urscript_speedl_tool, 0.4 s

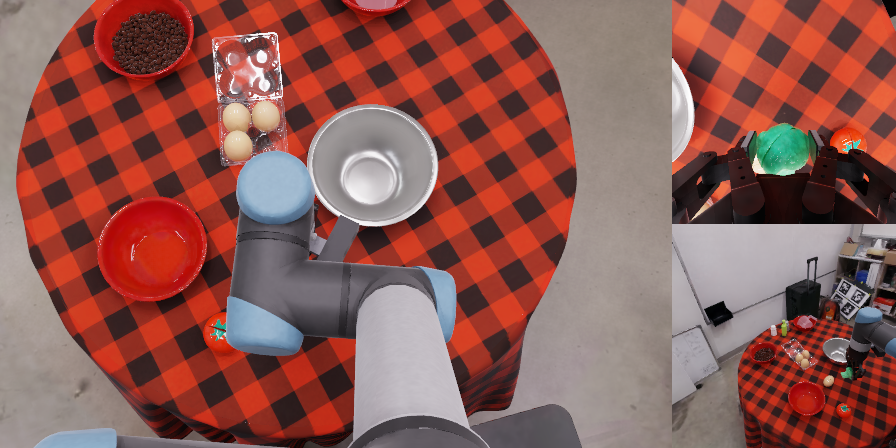R -61 953 240, -1 100 -2, -44 -2 -90, 50. Camera 1083, 0 95 30, 100 0 0

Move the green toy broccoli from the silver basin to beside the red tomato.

speedl(in_tool([-0.008, 0.031, 0.090, 0.02, 0.00, 0.00]), a=5)
rq_move(227)
